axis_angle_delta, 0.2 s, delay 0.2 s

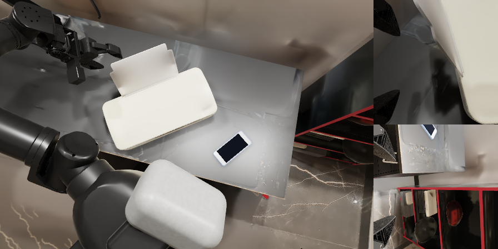R 273 -443 208, 75 31 -59, 39 -92 2, 92. L 271 521 181, 39 -27 -88, -73 50 -48, 92. Camera 149 13 1102, 15 15 -98, 70 -72 0

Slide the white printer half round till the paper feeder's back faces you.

left position: 8.4 -2.1 11.1; rotation: 0.32 -0.74 -0.60 23.3; gripper: 9.2
